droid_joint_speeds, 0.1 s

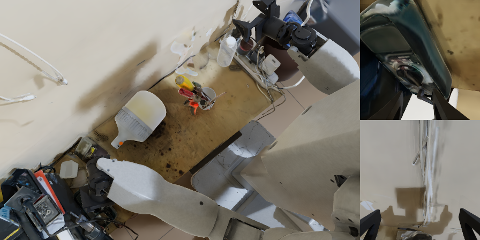R joints 30 -3 -3 125 -4 -27 0, 452 -249 178, 93 -1 -36, -2 -100 0, 89. L joints -6 1 23 -105 -125 36 99, 352 502 70, -19 50 -85, -49 -79 -36, 34. Camera 241 255 970, 14 -14 -98, -70 -71 0

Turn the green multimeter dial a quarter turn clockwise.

[0.00, 0.00, 0.00, 0.00, 0.00, 0.00, 0.00, 0.00, 0.23, -0.21, 0.27, 0.15, -0.31, -0.22, -0.01, 0.62]
